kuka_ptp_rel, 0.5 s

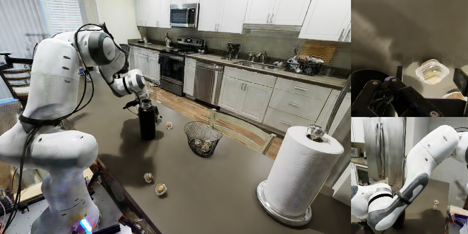R joints 41 31 -9 -104 -21 121 130, 540 259 21, 5 -42 -90, 99 11 0, 75. Camera -15 -498 594, 62 62 -48, 72 -70 4

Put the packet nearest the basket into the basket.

PTP_REL {A1 -0.08, A2 -0.07, A3 0.07, A4 0.03, A5 -0.04, A6 -0.09, A7 -0.01}
GRIP(75.5)
